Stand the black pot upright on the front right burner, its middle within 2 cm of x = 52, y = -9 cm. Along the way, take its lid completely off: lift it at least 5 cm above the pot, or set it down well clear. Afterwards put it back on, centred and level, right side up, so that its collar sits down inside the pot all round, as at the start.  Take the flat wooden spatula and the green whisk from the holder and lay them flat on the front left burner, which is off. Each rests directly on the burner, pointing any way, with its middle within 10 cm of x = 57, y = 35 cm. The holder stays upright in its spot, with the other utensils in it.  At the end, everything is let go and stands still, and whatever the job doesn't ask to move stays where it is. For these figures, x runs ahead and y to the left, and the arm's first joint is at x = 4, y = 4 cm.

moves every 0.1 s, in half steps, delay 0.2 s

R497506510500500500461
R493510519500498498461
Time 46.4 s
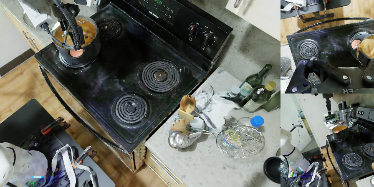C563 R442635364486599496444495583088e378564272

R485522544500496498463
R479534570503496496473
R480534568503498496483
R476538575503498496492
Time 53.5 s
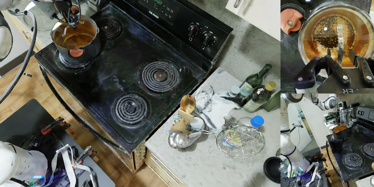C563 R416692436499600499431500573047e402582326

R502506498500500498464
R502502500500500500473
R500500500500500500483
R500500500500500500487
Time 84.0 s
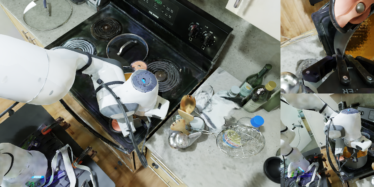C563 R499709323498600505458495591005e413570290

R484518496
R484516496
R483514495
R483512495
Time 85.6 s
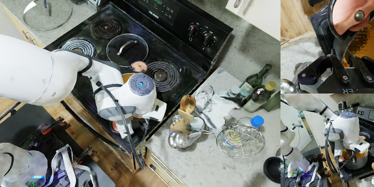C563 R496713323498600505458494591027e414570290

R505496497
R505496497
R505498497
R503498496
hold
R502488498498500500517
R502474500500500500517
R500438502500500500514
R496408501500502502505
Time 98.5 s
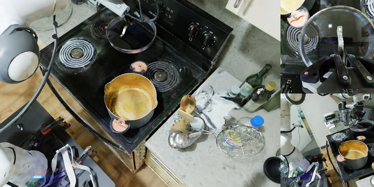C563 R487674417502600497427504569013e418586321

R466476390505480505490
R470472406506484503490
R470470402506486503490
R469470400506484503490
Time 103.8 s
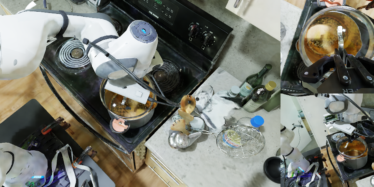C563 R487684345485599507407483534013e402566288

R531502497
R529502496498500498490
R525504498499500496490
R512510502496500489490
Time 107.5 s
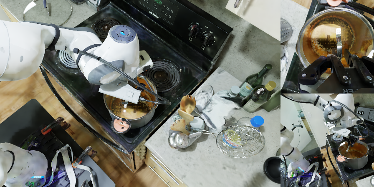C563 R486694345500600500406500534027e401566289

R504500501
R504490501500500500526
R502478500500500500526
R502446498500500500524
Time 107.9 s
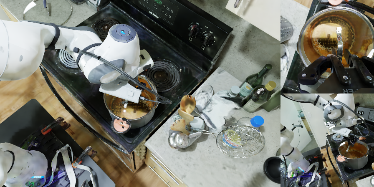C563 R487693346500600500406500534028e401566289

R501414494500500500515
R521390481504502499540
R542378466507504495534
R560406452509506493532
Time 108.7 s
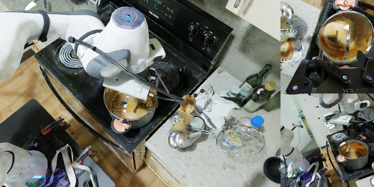C563 R497671339506600505408504539085e395565282

R583496458516504490500
R562502475513502494500
R566504476513502494500
R575504475513502492500
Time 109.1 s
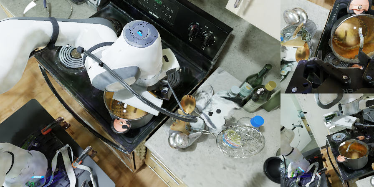C563 R507668330510599510410505543088e396565280

R588502467514504490500
R593502460514504490500
R589502461514504490500
R582504468512502490500
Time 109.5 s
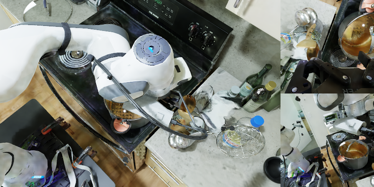C563 R515667325513598514411505545088e398565280

R571504474511502492500
R557506484509500493500
R550506489507500493500
R544506492507500493500
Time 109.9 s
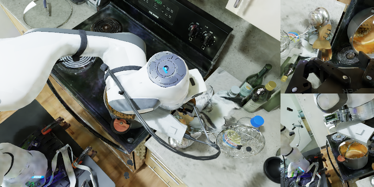C563 R526665318518596520413506549088e403566281

R539508494505500495500
R537508494505500495500
R535508493505500495500
R535508493505500495500
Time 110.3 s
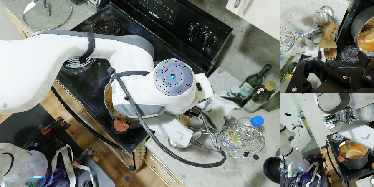C563 R530665316520596521414507550088e405567282

R536508491505500495500
R531508495505498495500
R527508498
R522508501
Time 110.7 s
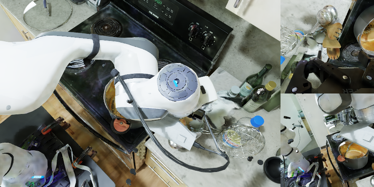C563 R532665314521595523414507551088e406567282

R518510503
R518510503
R516510502
R514510502
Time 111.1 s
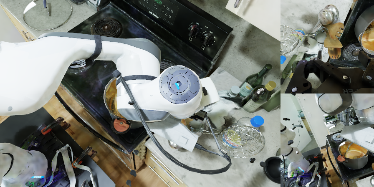C563 R533665314521595523414507550088e407567282

R510506502
R506502501
hold
hold
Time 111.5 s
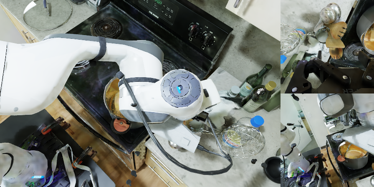C563 R535666314522594524414508550088e408568283

R498498502
hold
hold
hold
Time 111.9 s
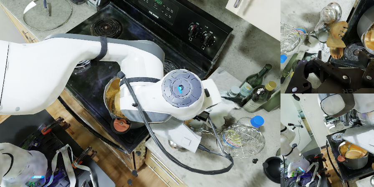C563 R536666314523594524414508550088e409568283

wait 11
R500512502
R503524505
R511544510500502500500
R519564511
R524574514
R526578512
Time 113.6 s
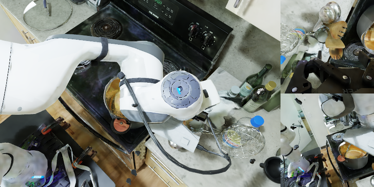C563 R535667315522594525414507550088e409568283

R526572512
R525566512
R523550510
R521536507
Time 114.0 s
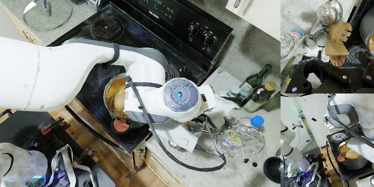C563 R537679317522594525414507551088e415570287

R519520505
R518510503
R518504501
R518502501
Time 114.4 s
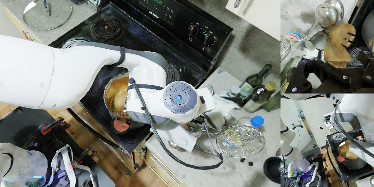C563 R538684318522594524414507551088e418572288

R516502500498498498460
R516502502498498498460
R514504502498500498460
R512504502498500498460
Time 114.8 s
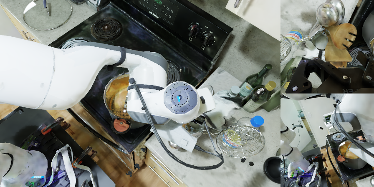C563 R539684318522594524414507551080e418572288

R506504501498500500460
R504506501498500500460
R502506498498500500460
R502506498498500500460
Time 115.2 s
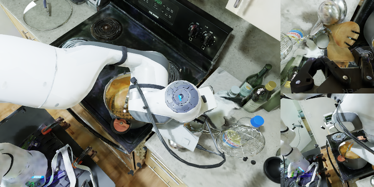C563 R540683318523594524414508551063e419572289

R500506498
R500506498
R500506498
R500506498
R498498498
R496490497
R491472495
R485454492
R479430491
R472408488
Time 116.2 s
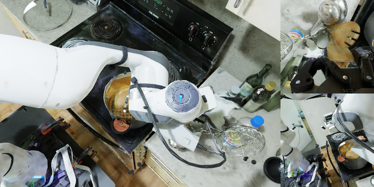C563 R540683318523594524414508550063e419572289

R462392486
R454386483
R448386482
R444390481
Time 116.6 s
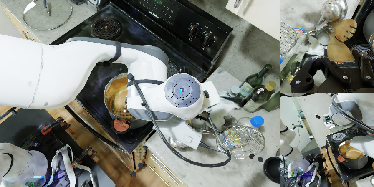C563 R540674318525594524414510550063e415570287

R442394481
R441398479499504506490
R441400477499504506490
R441402477499504506490
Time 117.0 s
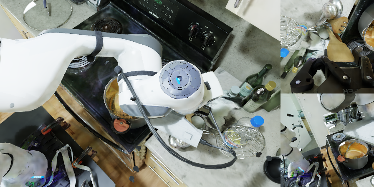C563 R536660316525594524414510549063e406567282

R441400477
R441400477499504506490
R441386477499504506490
R441374477497504506490
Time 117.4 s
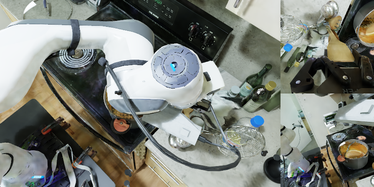C563 R532646315525594525414510550063e399565279

R439360477497504504490
R439350477497504504490
R448392482497504506490
R458436485497504506490
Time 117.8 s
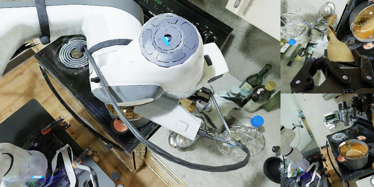C563 R527629313525593525414510549063e393564275

R470476487495504505490
R475498488495504507490
R475500488495504507490
R477500488495504507490
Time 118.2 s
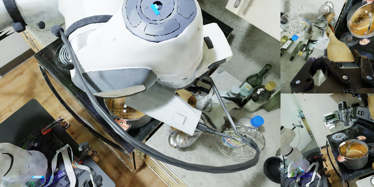C563 R524618312526593526413510549063e389564274

R481496491497504504490
R484492496
R488492498
R490496498
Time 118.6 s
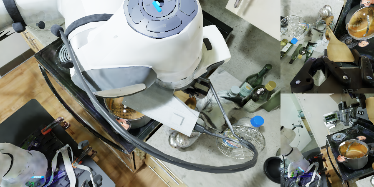C563 R523619311523594524414509550063e389564274

R494500497
R498504498
R500506498
R500506500
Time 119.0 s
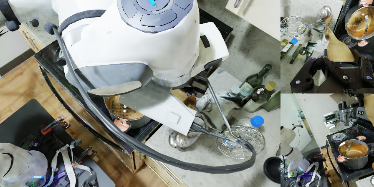C563 R521617311523594524414509551063e388564273

R500506500
hold
hold
hold
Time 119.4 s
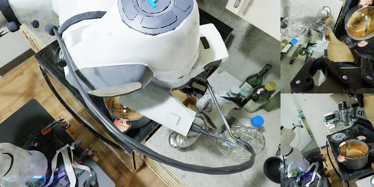C563 R521618311523594524414508551063e388564273

hold
hold
R494496511500504502490
R485496522499510506490
R467494544498522514490
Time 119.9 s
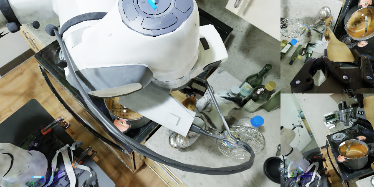C563 R521618311523594524414508551063e388564273

R450494561497530520490
R451494557497526520490
R448490561497530522490
R449488559496534524490
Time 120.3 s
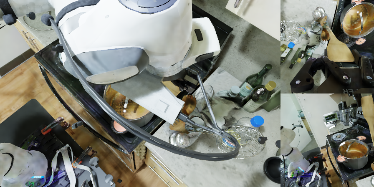C563 R517618317520596522419503559063e387564274

R456488550495530521490
R455486556495532521490
R452486562494534523490
R461488555495530521490
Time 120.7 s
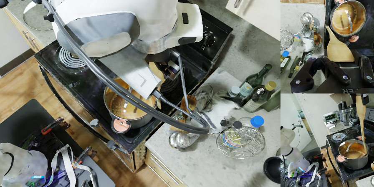C563 R508618326513597519429496570063e386564275

R460490561494532523490
R460492565494534525490
R467494560496530524490
R463496569496530524490
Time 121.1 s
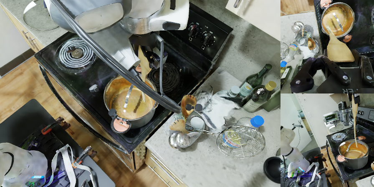C563 R500616335506598516441490580063e386564276

R458498575498532526490
R459500573500530526490
R454504578500532526490
R451506582500532526490
